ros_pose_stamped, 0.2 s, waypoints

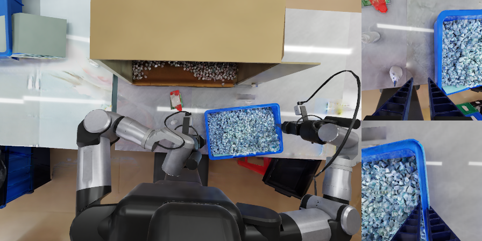R 284 -493 56, 16 23 -96, 8 -97 -22, 12. L 201 -63 128, 11 -25 -96, 8 -96 26, 29. Camera 303 7 936, -3 0 -100, 6 -100 0
right_pose: {position: {x: 0.2844, y: -0.4935, z: 0.0561}, orientation: {x: -0.989, y: -0.029, z: -0.084, w: 0.115}}
right_gripper: {position: 0.0125}
left_pose: {position: {x: 0.2011, y: -0.0629, z: 0.1281}, orientation: {x: 0.989, y: 0.046, z: 0.049, w: 0.130}}
left_gripper: {position: 0.0290}

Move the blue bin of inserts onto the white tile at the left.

right_pose: {position: {x: 0.2872, y: -0.4846, z: 0.0608}, orientation: {x: -0.988, y: -0.029, z: -0.084, w: 0.127}}
right_gripper: {position: 0.0000}
left_pose: {position: {x: 0.1993, y: -0.0698, z: 0.1232}, orientation: {x: 0.989, y: 0.046, z: 0.048, w: 0.131}}
left_gripper: {position: 0.0279}
